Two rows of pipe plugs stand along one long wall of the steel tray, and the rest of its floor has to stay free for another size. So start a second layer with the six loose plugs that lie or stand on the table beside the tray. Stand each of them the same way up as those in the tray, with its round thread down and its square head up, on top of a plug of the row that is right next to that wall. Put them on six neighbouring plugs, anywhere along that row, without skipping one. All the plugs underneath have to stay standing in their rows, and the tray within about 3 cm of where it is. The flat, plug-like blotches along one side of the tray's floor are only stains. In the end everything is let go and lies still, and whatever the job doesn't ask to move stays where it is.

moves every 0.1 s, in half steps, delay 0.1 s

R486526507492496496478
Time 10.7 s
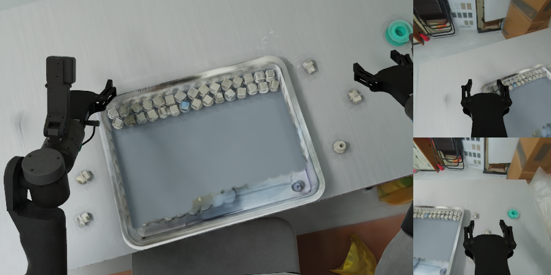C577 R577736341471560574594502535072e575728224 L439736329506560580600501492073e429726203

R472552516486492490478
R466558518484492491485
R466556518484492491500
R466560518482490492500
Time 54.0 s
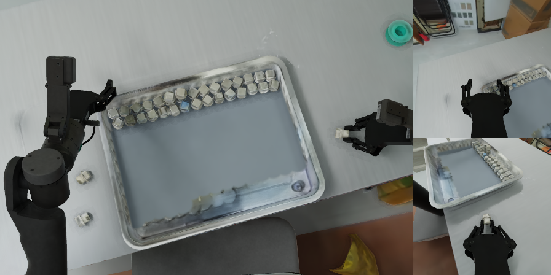C577 R573777313420559515518500598018e623674255 L439736329506560580600501492072e429726203

R511522500503504514490
R506518500501502510490
R503514501502502512490
R504516501502502512490
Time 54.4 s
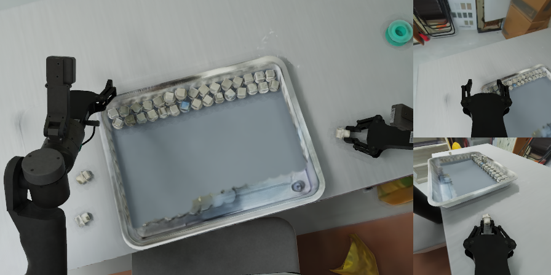C577 R573779314415550518520500598018e619683257 L439736329506560580600501492072e429726203

R506516500501504510490
R504512501
R504506499
hold
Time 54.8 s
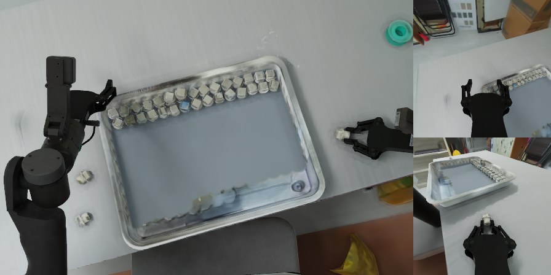C577 R574781314413546519522501598018e616688257 L439736329506560580600501492072e429726203

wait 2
R500502500500500500533
R500502500500500500533
R500500500500500500528
R500500500500500500509
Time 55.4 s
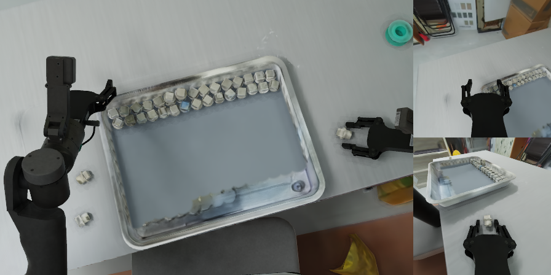C577 R574782314413546519522501598045e616688257 L439736329506560580600501492072e429726203

hold
hold
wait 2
R498500501496500484500
R496500501493500469500
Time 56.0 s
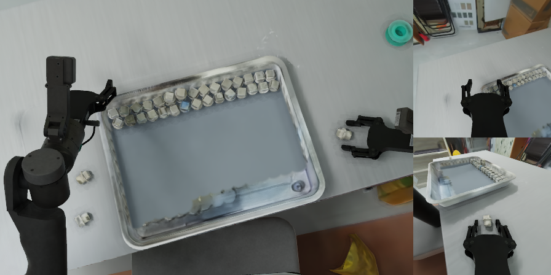C577 R574782314415550519522501598050e618685257 L439736329506560580600501492072e429726203

R494494502492500465500
R492494501492498465500
R491494499494498464500
R489492500494500464500
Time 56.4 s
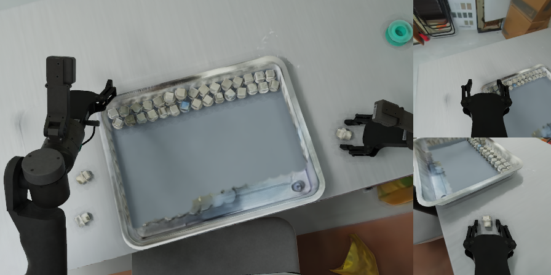C577 R574782314432572515522501598050e623673256 L439736329506560580600501492072e429726203

R489492500492500465500
R488490502492498465500
R489490504494498464500
R491492503494498464500e496494508
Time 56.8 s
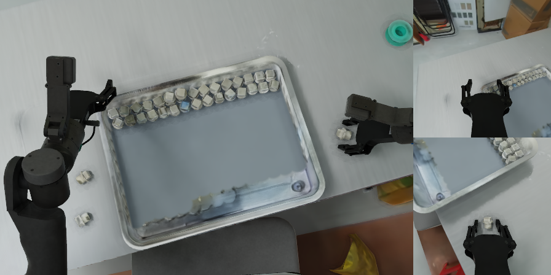C577 R573782314454588510523501597050e624667256 L439736329506560580600501492072e429726203

R488492502494498464500e491500516
R484492504492498467500
R484492504492498467500
R489494504494498464500
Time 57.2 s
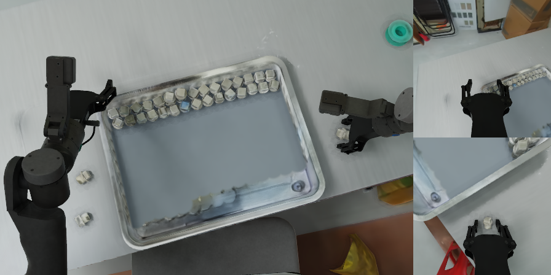C577 R573781314476597505523501597050e622666260 L439736329506560580600501492072e429726203

R491496503493498462500
R491494503493498462500
R491494503492498465500
R492496503492498465500
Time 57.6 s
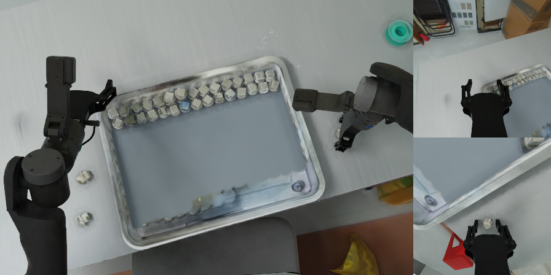C577 R571780314506600498523501597050e612667272 L439736329506560580600501492072e429726203

R496496506493498462500
R496496506493498462500
R496496506493498462500
R498494505493498462500
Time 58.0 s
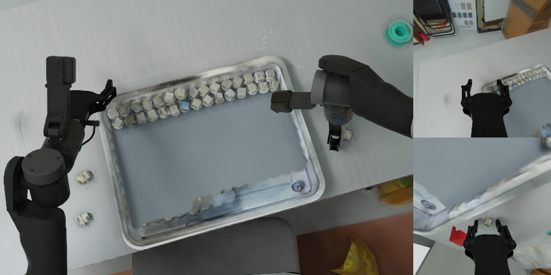C577 R570780314529596492523501597050e601667282 L439736329506560580600501492072e429726203

R498496507496498476500
R503496509501500491500
R508498504
R505498502
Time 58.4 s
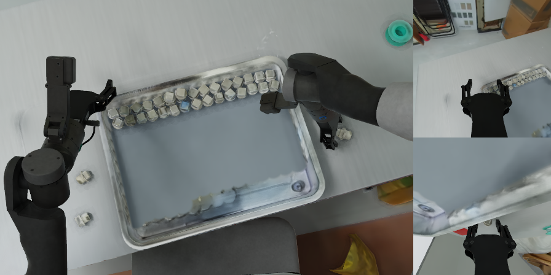C577 R569779315541591490523500597050e590666288 L439736329506560580600501492072e429726203

hold
hold
R504504501499498498492
R504508501500498500492
R503512501500498500494
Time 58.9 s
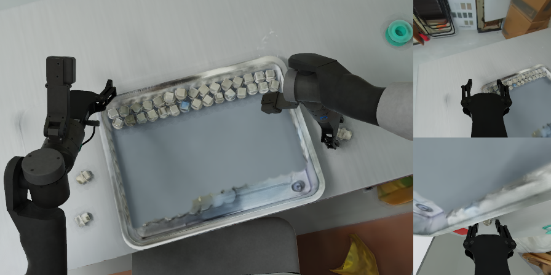C577 R570779315541591491522500598044e590666288 L439736329506560580600501492072e429726203

R504514501
R504514501
R503512501
R500508500e491494505
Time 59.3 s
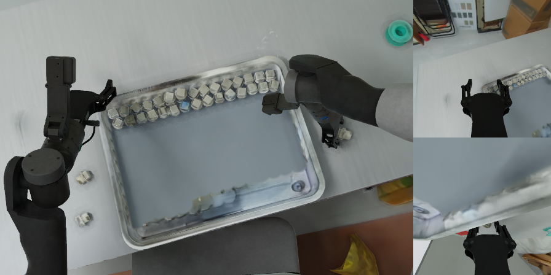C577 R571782315541591490522500598043e589667288 L439736329506560580600501492072e429726203

Re491492505
R501498504500498500460
R501498502500500500460
R498500501500500500470
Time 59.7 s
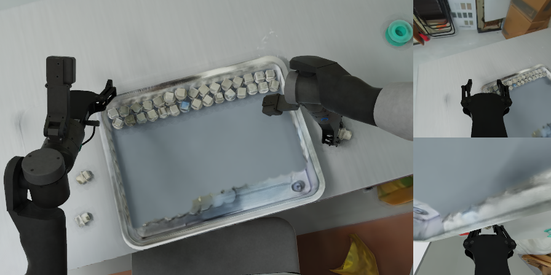C577 R571782315541590490522501598025e588666289 L439736329506560580600501492072e429726203

R498500501500500500482
R498502501500500500482
R500502500500500500482
hold
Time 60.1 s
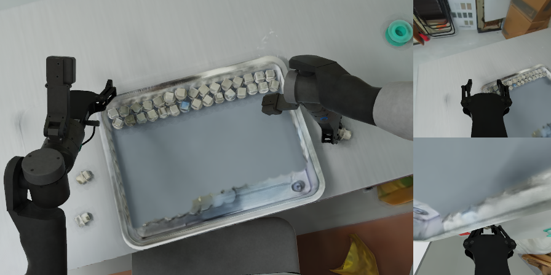C577 R571782315541591491522500598019e589665289 L439736329506560580600501492072e429726203

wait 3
R494464500501500504490
R486428503503500508490
R466404517504500518490
R445402520507500525490
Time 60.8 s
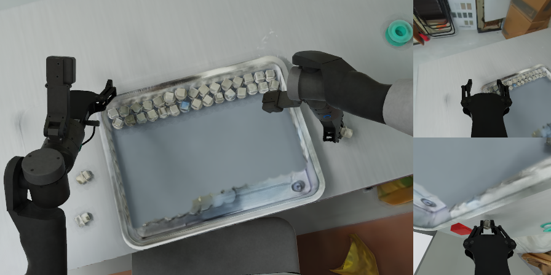C577 R569774315538592491521501598019e592661288 L439736329506560580600501492072e429726203

R428412526510500535490
R420424525510500539490
R423444523509500537490
R428458524508500533490
